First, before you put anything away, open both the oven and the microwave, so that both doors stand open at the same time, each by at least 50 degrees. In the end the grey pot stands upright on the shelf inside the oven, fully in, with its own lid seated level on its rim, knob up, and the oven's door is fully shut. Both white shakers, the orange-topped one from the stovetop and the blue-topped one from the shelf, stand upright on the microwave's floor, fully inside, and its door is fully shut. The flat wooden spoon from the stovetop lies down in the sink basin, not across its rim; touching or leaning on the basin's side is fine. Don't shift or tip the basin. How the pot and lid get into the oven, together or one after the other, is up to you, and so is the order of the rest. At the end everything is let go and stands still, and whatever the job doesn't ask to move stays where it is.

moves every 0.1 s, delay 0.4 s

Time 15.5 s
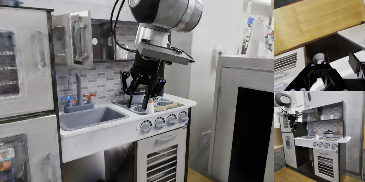C512 R499549408476597497407476472046e578421335

R509519525496511513500
R510519525496511514500
R511519525496511514500
R511519525497511514500
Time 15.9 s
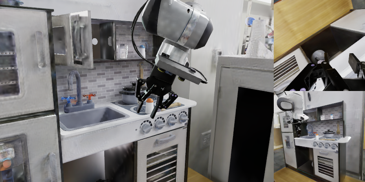C512 R506557417458590496410457491046e576424342

R511519524498511512500
R511520524499511512500
R512521524500512512500
R513520525502512512500
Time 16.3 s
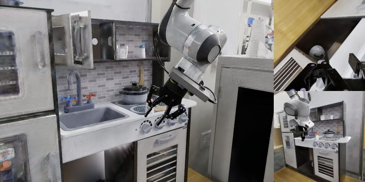C512 R512565427440580500420441509046e575428352

R514521524504512510500
R514521522505512510500
R514521522507513510500
R516521523509514509500
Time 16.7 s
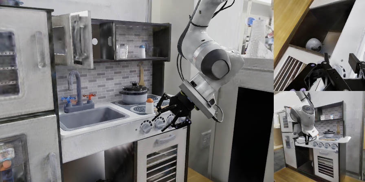C512 R518573436428569510435428524046e576434362

R516522523509514508500
R514521521509513508500
R515522522510513509500
R517522522510514509500
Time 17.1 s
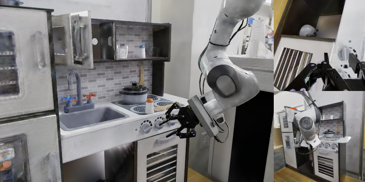C512 R525581445423556530451418529046e578442372

R516523522509514508500
R513522522508513508500
R505513514505507505500
R497510513503504502500
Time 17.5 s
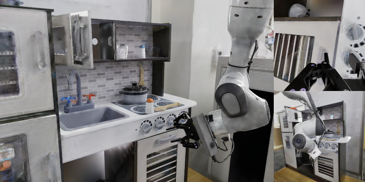C512 R532590454425541552467409526046e580451381

R491506516502503501500
R489509518502503502500
R494511510
R495506508
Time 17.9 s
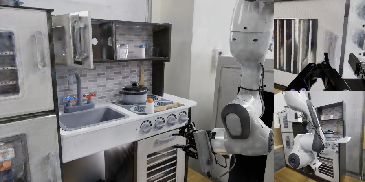C512 R538597460431529567479404521046e582463388

R493502508
R490503508
R492505506
R493504505e504506503
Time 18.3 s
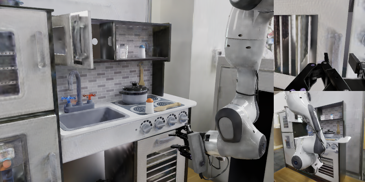C512 R535600465433526569482404519046e581467390

R494504505e505506503
R494504506
R495504504
R495503502
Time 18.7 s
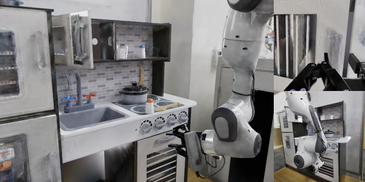C512 R533600468433526569482404519046e580468390

R497501501
hold
hold
hold
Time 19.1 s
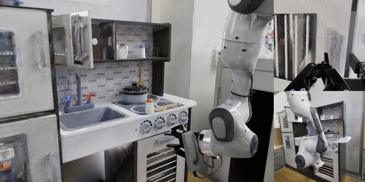C512 R531601470433526570482403519046e581470391

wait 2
R499501500500500500460
R500501500500500500460
R500501500500500500460
R500500500500500500466
R500500500500500500476
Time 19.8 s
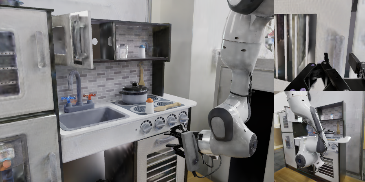C512 R531601470433526569482404519045e581470391

R500500499500500500479
R500500499500500500479
R500500499500500500479
hold
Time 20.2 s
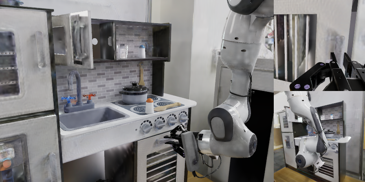C512 R530601470433526569482404519020e581470391

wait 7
R510500493501495499490
R520500486502490498490
R529500482503487498490
R531500484503487499490
R531500488503487499490
R532500491503486499490
R533500495503486499490
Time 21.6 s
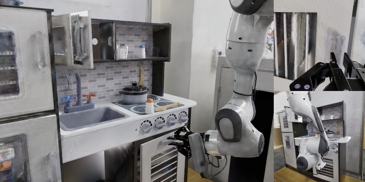C512 R534601467429526565479404516020e582470391

R533500498503486499490
R534500502503487500490
R534500505504487500490
R534500509504486501490
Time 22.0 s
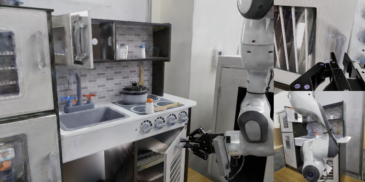C512 R546601461418525551475403508020e589471393

R533500511503486501490
R521500510502492500490
R517501512502494500490
R515501512502493500490
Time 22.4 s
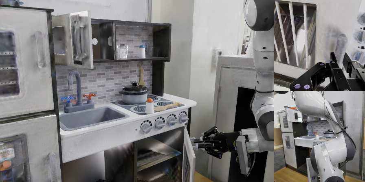C512 R560601459409523533475403497020e596477395

R518501514503491500490
R514501512502495500490
R509501511501497500490
R506501510501497499490
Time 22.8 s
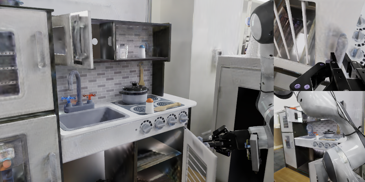C512 R569601461405521521477403491020e601483396

R507501511502496500490
R507501511502497500490
R507501512502498500490
R506501511501498500490
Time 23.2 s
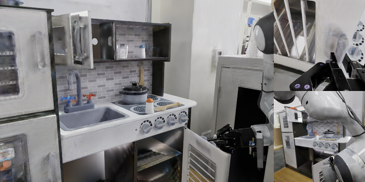C512 R574601464403520515478403488020e604489397

R506501511501498499490
R504501510
R502501508
R500501506
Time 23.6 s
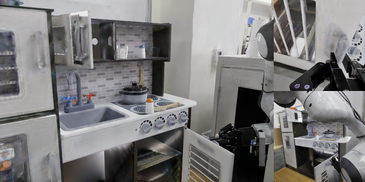C512 R577601465402519509480403485020e606493397

R499501506
R499501506
R499501506
R499501506
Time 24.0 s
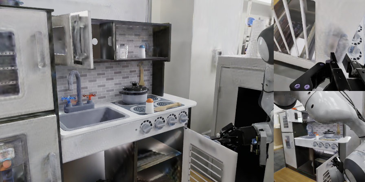C512 R578601466402519508480403485020e608495397

R499501506
R499501506
R500501506501500500526
R500501506501500500526
R501501506501500500526
R502500503500500500517
R513498504500500500508
R524497506
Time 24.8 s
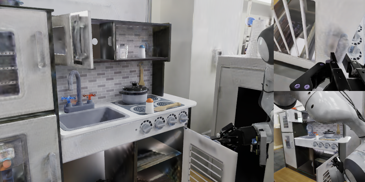C512 R578601467402519508480403484024e608495397

R517485508497501500500
R502475508495502500500
R486470509494503499500
R483471509494504499500
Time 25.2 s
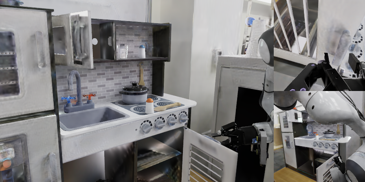C512 R581601469402519509480403484045e608496397

R486472508494505500500
R488471508495505500500
R486470510495504499500
R485471510495503499500
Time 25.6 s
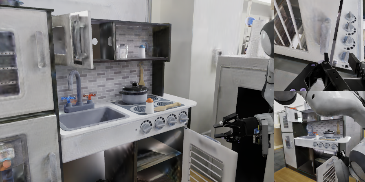C512 R581591472403520511479403491045e608489396

R485473510495503499500
R486473510495504499500
R485473511496503499500e493476491
R484473512497503499500e493478491
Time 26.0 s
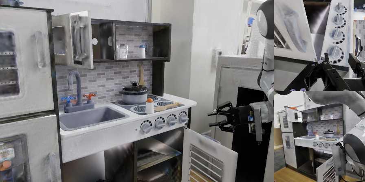C512 R575579476403521515479402500045e603478395

R484474513497502498500
R484475512497502498500
R481476515498502498500
R481479516498502498500
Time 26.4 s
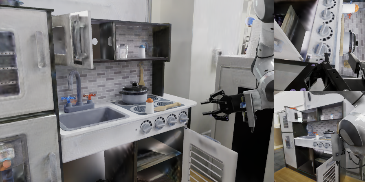C512 R569568481404523518478403507045e599468392

R480482518498503498500
R478483520498504497500
R476487521498505497500
R476490521499505497500
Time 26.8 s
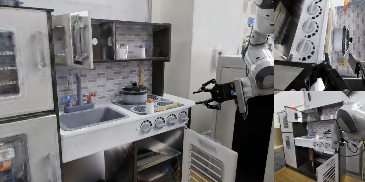C512 R561558486405526520476404511045e595462389

R477493523499506498500
R476494523499506498500
R475495523499506497500
R475496524498506497500
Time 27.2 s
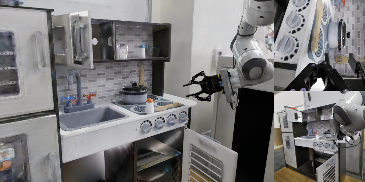C512 R552552494408530524473405515045e590458387

R475497525498507497500
R476497524499506498500
R486498515500504499500
R488497513500503499500
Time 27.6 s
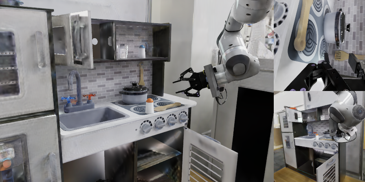C512 R542550503411534531471406520045e584459386

R490497514499504499500
R484496516499504498500
R488498510
R493498508500502500500
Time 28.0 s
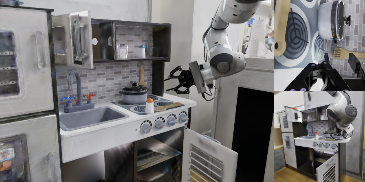C512 R533550510415537537470408523045e579461386

R496497508
R493498509500502499500
R492498508
R493498507e500503501
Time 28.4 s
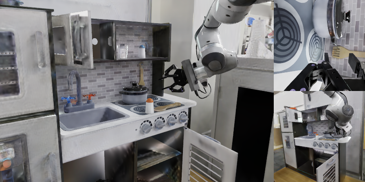C512 R528549514418540540469409526045e576462387

R495498507500501500500
R496499507
R496498505
R497498503
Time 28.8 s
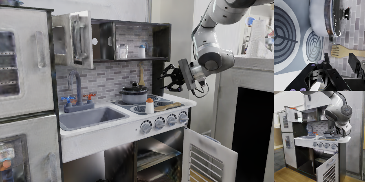C512 R526549516419540542468409526045e575463387

hold
hold
hold
hold
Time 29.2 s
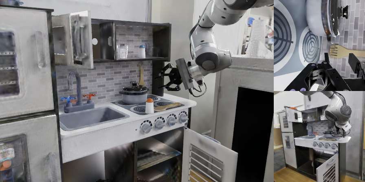C512 R524549518419540543469409527045e575465387

R491505508501504496460
R481512514502507494460
R472517517503508493460
R474516517502506495469
R484512518501504498478
R485509516501502500488
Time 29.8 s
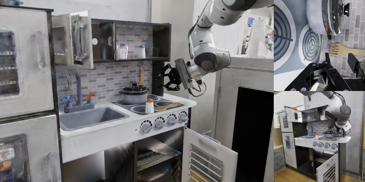C512 R524549519420541544468409527042e575465387

R485508509
R485506504
R492501496500497500500
R499500490500495500500
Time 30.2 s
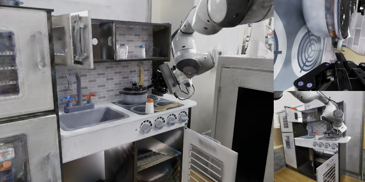C512 R513556526428546552463411528002e567475389

R504499485500492501498
R504498482500492500498
R502498480500490500498
R502499479500489500498
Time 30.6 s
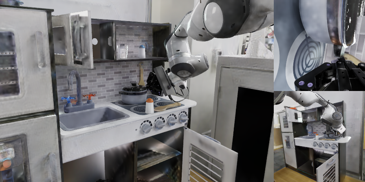C512 R508558527427546551462411527001e565479389

R503499478500487501498
R506499477500487500498
R504499475500487500498
R502498474500487500498
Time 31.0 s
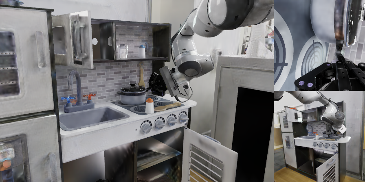C512 R509558520421546541459411521001e568475389

R502499476500491500498
R503499477500494500498
R504497478498499500498
R506494480495502501498
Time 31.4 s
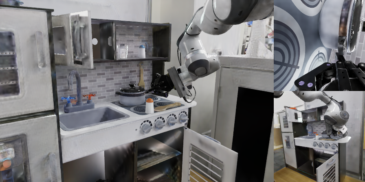C512 R511558510415546525456411513001e571472389

R513491489489506502498
R517490494485508504498
R513493496484508505498
R507496494484508505498
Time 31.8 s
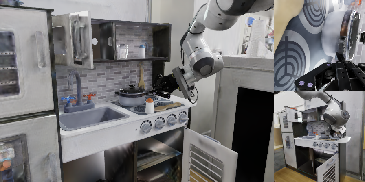C512 R512557501413546519456411513001e572467387

R501498493484508505498
R501497494485509505498
R503497494485509506498
R503497494485509506498
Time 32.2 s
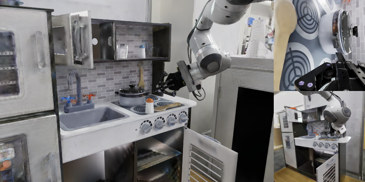C512 R518555499413545519464414537001e574462386

R502497495484508505498
R502497495484508505498
R501496495485509506498
R502497494485509506498
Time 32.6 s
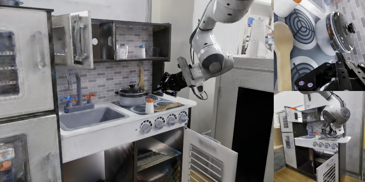C512 R519554497412543520476424560001e575459385

R502497494485509505498
R502497495484509505498
R502497495484509505498e507492497
R503498495485509505498e508492497
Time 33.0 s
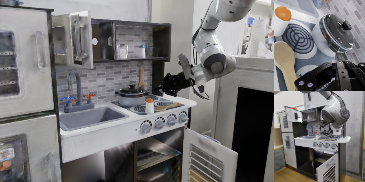C512 R520554495411541521491439579001e576457384

R503497495485509505498
R502497494484508505498
R501498494484509505498
R502498495485509505498
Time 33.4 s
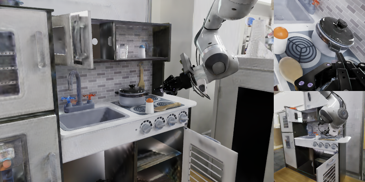C512 R521553493411539523506459591001e577455383

R503497494485509505498
R503497494485509506498
R502498497491505503498
hold
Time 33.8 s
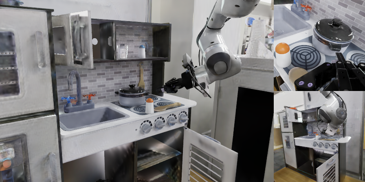C512 R522552491411539525518480596001e579453382

hold
hold
hold
hold
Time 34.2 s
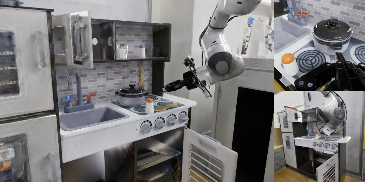C512 R523552489411538527529501596001e580450380

R491503503500499500540
R482507507500497500540
R478510509500497500540
R482510509500498500540
R488505506500499500539
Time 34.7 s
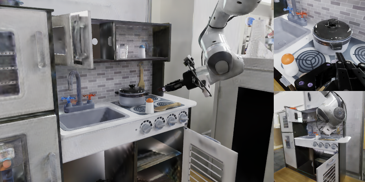C512 R522552489411538527529501596003e579451380

R492502505500499500530
R492503504500499500521
R493504503500500500513
R493504503
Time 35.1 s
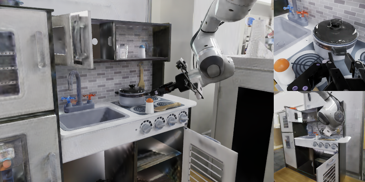C512 R515555491410538523526501597035e577456383

R493503503
R493502503
R493503503
R496502503
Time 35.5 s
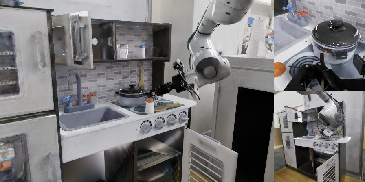C512 R512557492410538523525501597061e576458384

R498500502
hold
hold
hold
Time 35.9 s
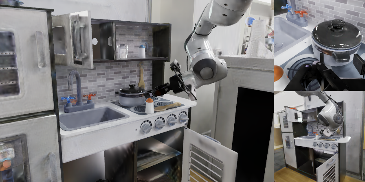C512 R509558493410538523525500597062e575459384

R500499501500500501460
R500500501500500500460
R500500500500500500460
R500501500500500500460
R500501500500500500460
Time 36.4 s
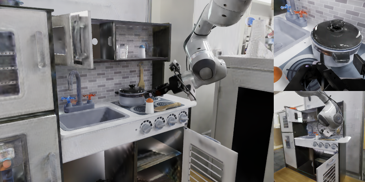C512 R509558493410538523525500597060e574460385

R500501500500500500467
R500501500500500500467
R500500500500500500467
hold
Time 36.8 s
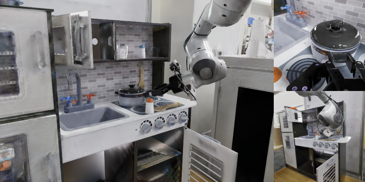C512 R509557494410538523525500597033e574460385

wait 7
R501488499
R503475499
R515473493
R526482486
R533496482
R532496483
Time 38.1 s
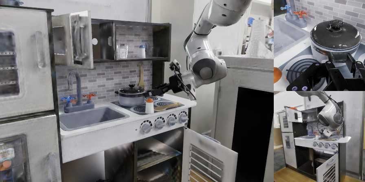C512 R509556494410538523525500597033e575459384

R530494484
R529493483500498500490
R530495483
R531494484
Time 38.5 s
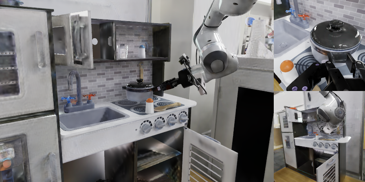C512 R519550489411538523526501597033e579451380

R531494483
R530494482
R530495483
R530495483
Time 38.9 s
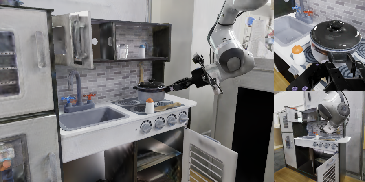C512 R532549483410538522524501597033e583447378

R530494483
R530494483
R530496482
R529497481
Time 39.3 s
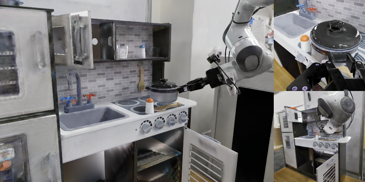C512 R545548477410538522524501597033e588443375

R525502478501498501490
R522506476
R514514474
R508518474
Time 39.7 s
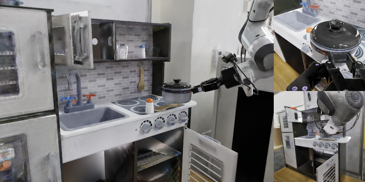C512 R558548471410538522524501597033e593440373

R498521475500498500490
R494523478
R490524480
R488524480500499501490
